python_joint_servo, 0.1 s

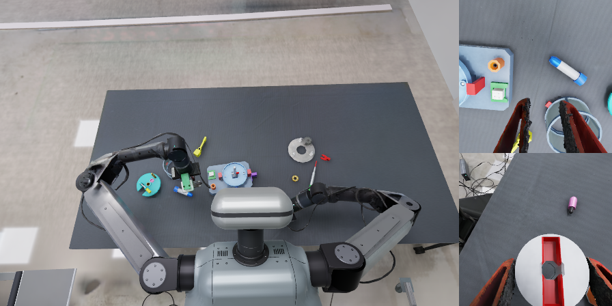R joints 7 120 -41 -10 -45 -38, 205 -130 90, -20 67 -71, 96 29 0, 48. L joints -44 135 -55 -9 90 89, 341 217 217, -14 -2 -99, -17 98 0, 23. Camera 23 44 1189, 40 1 -92, -3 -100 -2
right.servo_j([0.117, 2.087, -0.712, -0.181, -0.779, -0.665])
right.gripper.move(0.048)
left.servo_j([-0.772, 2.356, -0.956, -0.160, 1.574, 1.558])
left.gripper.move(0.023)

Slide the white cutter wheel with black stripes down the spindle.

right.servo_j([0.118, 2.088, -0.715, -0.175, -0.778, -0.663])
right.gripper.move(0.005)
